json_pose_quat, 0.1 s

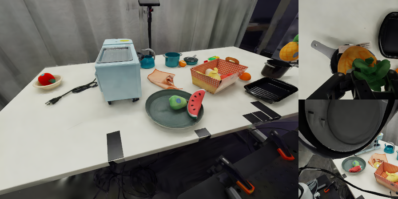R 434 -587 218, -13 0 -99, -13 99 1, 32. Camera 133 389 387, 73 -30 -62, -40 -92 -3
{"arm": {"position": [0.434, -0.587, 0.218], "rotation": [0.064, 0.066, -0.996, -0.003], "gripper": 0.032}}

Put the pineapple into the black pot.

{"arm": {"position": [0.448, -0.596, 0.210], "rotation": [0.052, 0.083, -0.995, -0.016], "gripper": 0.000}}
